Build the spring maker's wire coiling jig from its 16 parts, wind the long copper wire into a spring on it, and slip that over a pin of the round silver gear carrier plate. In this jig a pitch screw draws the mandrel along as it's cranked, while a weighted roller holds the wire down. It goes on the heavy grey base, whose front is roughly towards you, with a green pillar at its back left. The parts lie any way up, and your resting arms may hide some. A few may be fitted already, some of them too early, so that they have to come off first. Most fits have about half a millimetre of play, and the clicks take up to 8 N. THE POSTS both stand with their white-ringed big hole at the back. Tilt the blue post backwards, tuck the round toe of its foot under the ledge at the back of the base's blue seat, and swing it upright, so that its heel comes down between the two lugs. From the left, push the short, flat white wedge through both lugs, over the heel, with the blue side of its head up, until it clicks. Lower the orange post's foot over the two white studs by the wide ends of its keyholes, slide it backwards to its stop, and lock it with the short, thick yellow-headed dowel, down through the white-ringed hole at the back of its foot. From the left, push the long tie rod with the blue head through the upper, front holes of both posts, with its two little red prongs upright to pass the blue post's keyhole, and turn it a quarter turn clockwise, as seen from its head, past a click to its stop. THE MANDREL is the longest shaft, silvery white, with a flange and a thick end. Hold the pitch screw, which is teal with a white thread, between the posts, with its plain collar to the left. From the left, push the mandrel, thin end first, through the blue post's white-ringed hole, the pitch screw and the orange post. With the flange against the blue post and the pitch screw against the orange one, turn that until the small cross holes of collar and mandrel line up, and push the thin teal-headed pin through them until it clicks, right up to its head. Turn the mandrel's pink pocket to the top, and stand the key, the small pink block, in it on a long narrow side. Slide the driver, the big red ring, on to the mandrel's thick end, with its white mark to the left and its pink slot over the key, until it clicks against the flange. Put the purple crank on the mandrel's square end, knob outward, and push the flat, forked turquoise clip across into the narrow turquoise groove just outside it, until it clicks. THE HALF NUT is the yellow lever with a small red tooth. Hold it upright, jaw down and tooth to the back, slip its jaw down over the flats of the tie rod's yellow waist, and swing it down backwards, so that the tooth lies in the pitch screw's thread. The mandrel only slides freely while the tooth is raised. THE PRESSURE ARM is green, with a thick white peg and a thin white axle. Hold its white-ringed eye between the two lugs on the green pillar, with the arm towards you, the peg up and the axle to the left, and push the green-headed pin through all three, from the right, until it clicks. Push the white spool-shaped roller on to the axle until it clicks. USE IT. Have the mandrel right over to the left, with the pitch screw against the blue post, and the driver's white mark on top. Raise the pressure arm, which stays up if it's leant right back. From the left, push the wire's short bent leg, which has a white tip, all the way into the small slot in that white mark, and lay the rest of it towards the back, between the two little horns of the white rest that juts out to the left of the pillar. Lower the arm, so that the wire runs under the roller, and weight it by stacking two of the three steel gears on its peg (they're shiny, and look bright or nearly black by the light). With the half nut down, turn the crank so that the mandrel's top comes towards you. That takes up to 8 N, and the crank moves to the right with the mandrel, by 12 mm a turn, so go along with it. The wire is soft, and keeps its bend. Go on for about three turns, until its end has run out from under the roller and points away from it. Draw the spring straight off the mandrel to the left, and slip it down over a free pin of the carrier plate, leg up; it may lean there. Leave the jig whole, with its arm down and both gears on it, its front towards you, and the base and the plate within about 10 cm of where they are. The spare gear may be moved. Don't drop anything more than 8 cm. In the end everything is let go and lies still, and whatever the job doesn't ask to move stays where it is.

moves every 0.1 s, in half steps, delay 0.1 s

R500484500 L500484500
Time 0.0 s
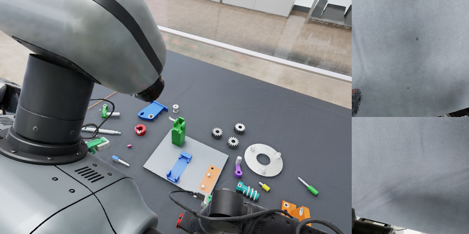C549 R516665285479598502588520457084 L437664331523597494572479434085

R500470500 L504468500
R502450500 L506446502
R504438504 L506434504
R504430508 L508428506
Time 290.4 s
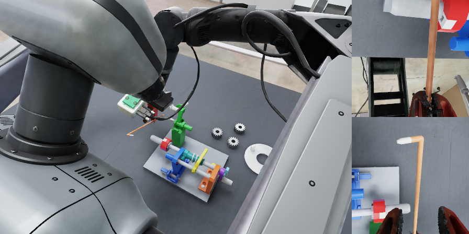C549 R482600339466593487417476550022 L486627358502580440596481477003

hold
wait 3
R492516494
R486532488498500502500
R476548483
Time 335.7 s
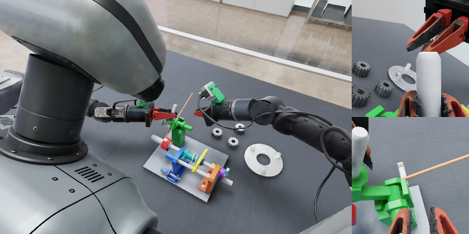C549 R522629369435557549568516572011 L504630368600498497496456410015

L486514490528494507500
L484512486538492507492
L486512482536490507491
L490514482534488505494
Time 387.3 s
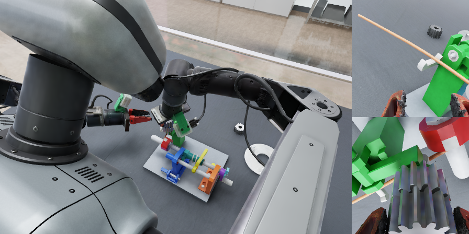C549 R497631362487596523415501448042 L480641376594524526532476408028

R502498498
hold
R502502498
R502506496
R500508498
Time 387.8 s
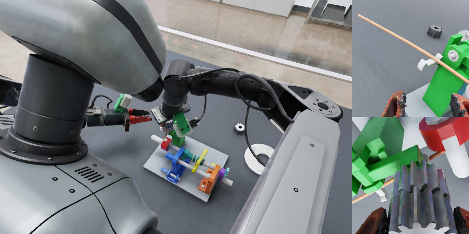C549 R498631362487596524415501448042 L480641376594524526532476408028

R500508498
R498506496
R498506496
R498506496
R496506498
R496506498
R496504498
R496504500
R496504500
R496504502
R496502502
R496502502
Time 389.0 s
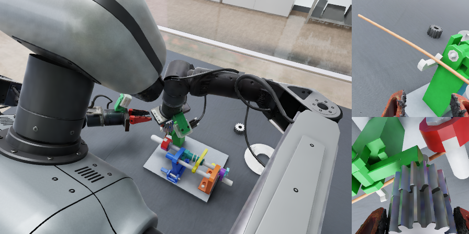C549 R497631362487596524415502447042 L480641376594524526532476408028

R498500504
R498500504
hold
R500500504
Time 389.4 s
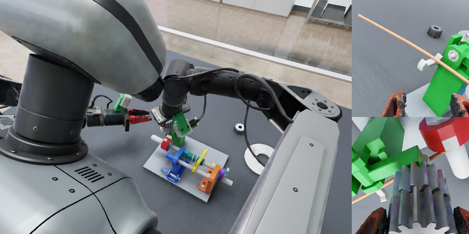C549 R497631362487596524415502447042 L480641376594524526532476408028

hold
R500500500
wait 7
R500500498
R500500496
hold
hold
hold
hold
R500496498 L486496492
R500494498 L472492483500502500500
R500494498500498500514 L452488481
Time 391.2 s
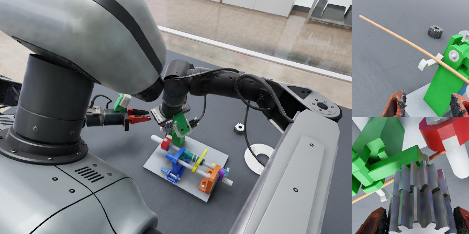C549 R497631362487596524415502448042 L479640376594524526532477408028

R500494498500498500510 L438490480
R500496498500500500508 L446494485
R502496500 L460498491
R506482496 L480498492
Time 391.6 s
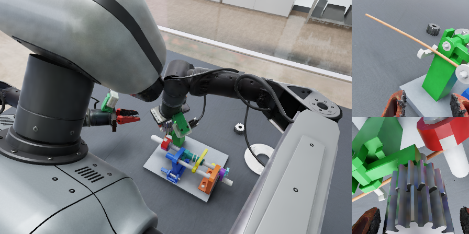C549 R497631362487596524415501447050 L471638374594523526531477408028

R508466492 L492500492
R510446490500502500480 L498500494
R514436490500502498480 L500500494
R518434486496502500488 L500500496
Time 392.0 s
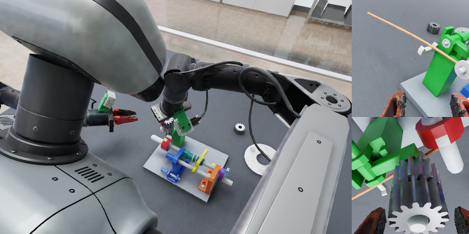C549 R498626360487597522415500448038 L469638373594524526531477408028

R528440485492504500500 L498500496
R549456475482516506500 L498502496
R563470466472524511500
R577492456459538521500
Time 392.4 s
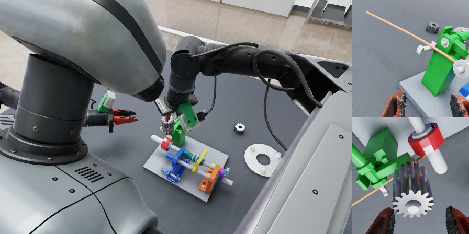C549 R503617353484598512412492452032 L468638373594524526531477408028

R585506450453546529500
R587520450451552535500
R585530450451554537500
R581536452451556539500
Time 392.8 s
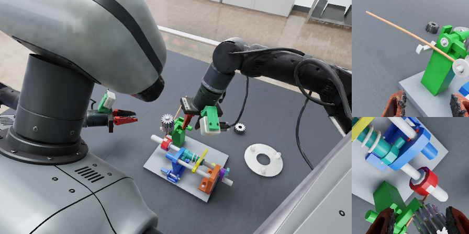C549 R516617344465593488408464486032 L468638372594524526531477408028

R577540452451556539500
R575544454453558541500
R573548454453558541500
R573552452453558541500
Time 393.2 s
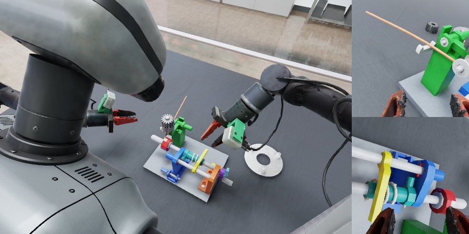C549 R527622336439577479421445526032 L468638372594524526531477408028

R571556452453558541500
R569560454453558539500
R569564454453558539500
R567568452455558539500
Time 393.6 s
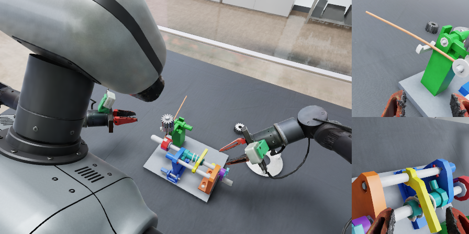C549 R539630329415550487456442568032 L468638372594524526531477408028

R567572452455560539500
R565578452455560539500
R563582452455558539500
R551584455457554537500
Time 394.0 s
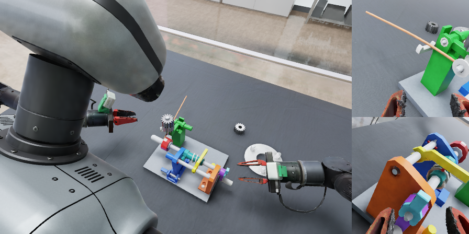C549 R553643321404521517508463592032 L468638372594524526531477408028

R541584461459552535500
R517572474467540533500
R498562484475530529500
R484542496485520524500
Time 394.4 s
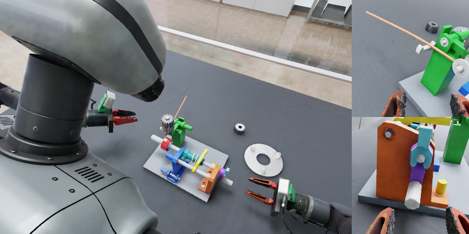C549 R560654317409508542541488591032 L468638372594524526531477408028

R476528503492512518500
R482514506496504510500
R490508504
R496502502
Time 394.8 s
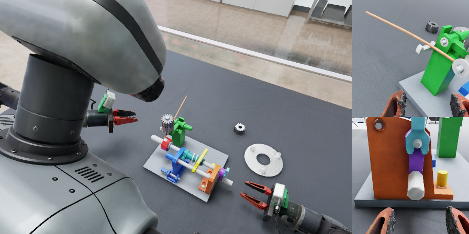C549 R558660317414501550550500586032 L468638372594524526531477408028

hold
hold
R482500508
R464498513
R449496521
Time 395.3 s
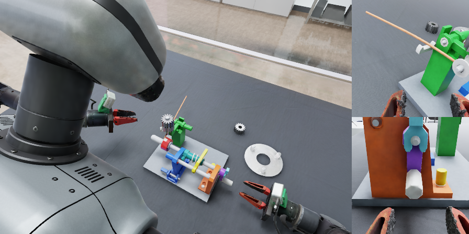C549 R556660318414501551551500586032 L468638372594524526531477408028

R445496525
R457498521
R468498515
R484498508
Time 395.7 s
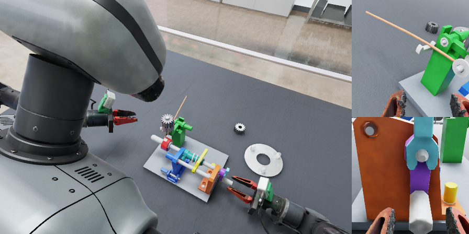C549 R548660322414501551551501586032 L468638372594524526531477408028

R492498502
R498500500502500500468
R498500500502500500468
R498500500500500500481
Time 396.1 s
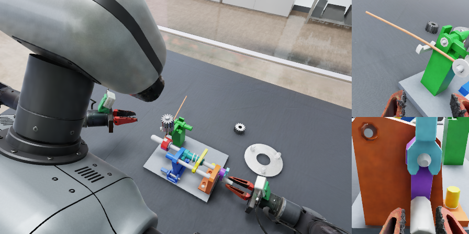C549 R546660322414501550551500586018 L468638372594524526531477408028

R498498500500500500486
R500500500500500500486
R500500500500500500486
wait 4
R508498514500498500490
R513496526
R519484542
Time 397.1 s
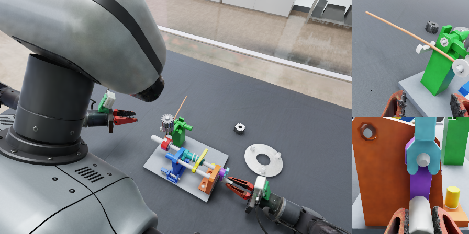C549 R547660323413500550550501587014 L468638372594524526531477408028

R523470549
R523454545
R519442536
R514436520
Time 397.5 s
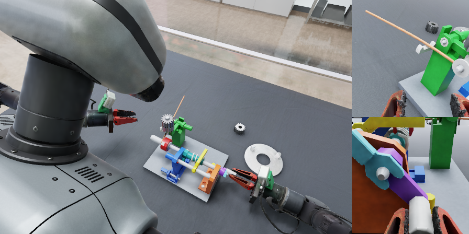C549 R550657329413501550550502587014 L468638372594524526531477408028

R508422510
R498420490
R489424474506496504490
R479446455504496502490
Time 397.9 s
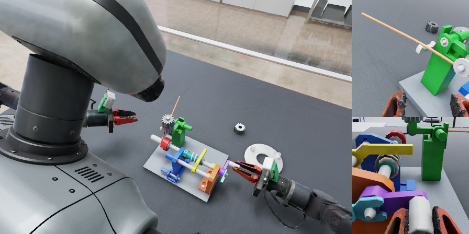C549 R551649331415503552552500585014 L468638372594524526531477408028

R473464443504496502490
R471486439
R472504437500496504490
R477516447498496504490
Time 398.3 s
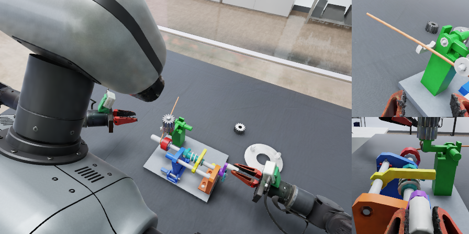C549 R547641323414501552552499586014 L468638372594524526531477408028

R481524456
R489520470
R494514480
R498510488
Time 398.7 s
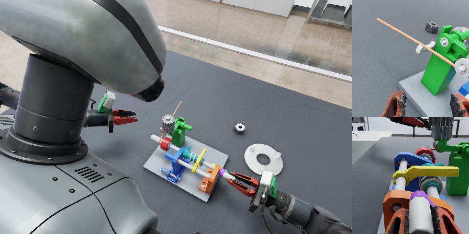C549 R544643318414499551551500586014 L468638372594524526531477408028

R498510488
R498510488
R500508490
R502504494
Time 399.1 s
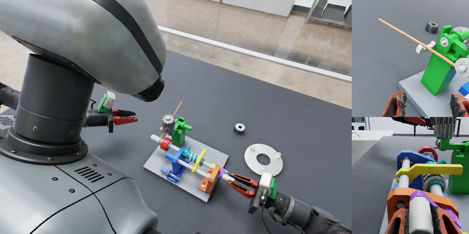C549 R543643317414499550550501586014 L468638372594524526531477408028

R502502496
hold
hold
hold
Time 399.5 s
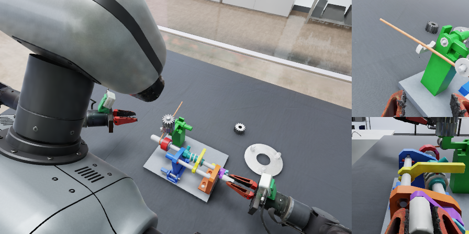C549 R543644317413500550550500587014 L468638372594524526531477408028

hold
R500510494
R498522490
R494540488
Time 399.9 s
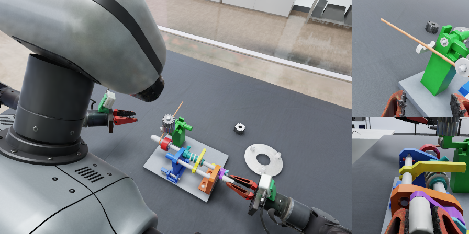C549 R543644316413500550550500587014 L468638372594524526531477408028

R496554492
R502560504
R508560516
R517552536
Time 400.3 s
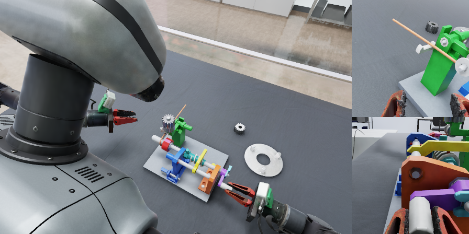C549 R543652314413498548549500587014 L468638372594524526531477408028

R523542551
R529524561
R532508569
R534490569
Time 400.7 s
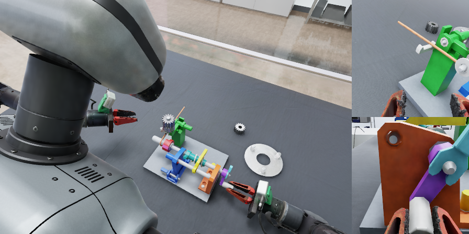C549 R547659319412498547547501588014 L468638372594524526531477408028

R534474569
R531454561
R531436557504506498490
R523418541504506500490
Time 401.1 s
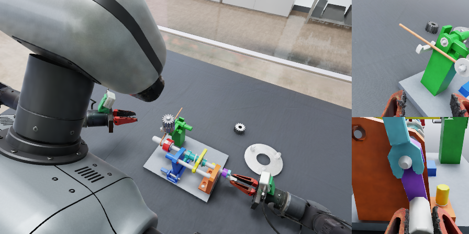C549 R551659325412502547547502588014 L468638372594524526531477408028

R517408526506504502490
R506404504508502506490
R494402484508498510490
R479424457508494510490
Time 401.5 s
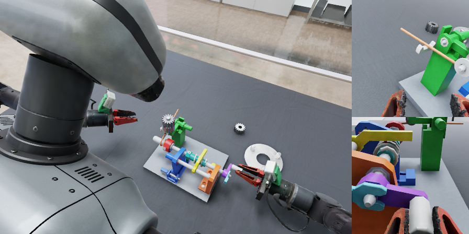C549 R554651329415506553553500585014 L468638372594524526531477408028

R471456445506494506490
R471488445
R473506447
R479516459
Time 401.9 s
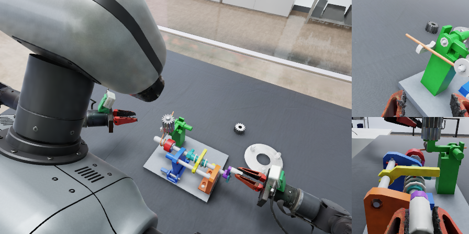C549 R549641320414500550550498586014 L468638372594524526531477408028

R485520470
R492514488
R496506496
hold
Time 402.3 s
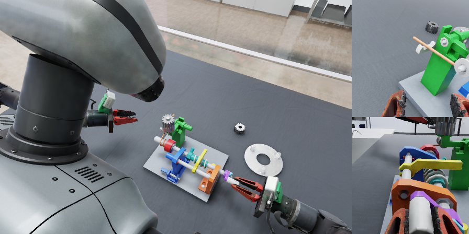C549 R546644315413500550550499587014 L468638372594524526531477408028

hold
hold
hold
R496514498
R494526492
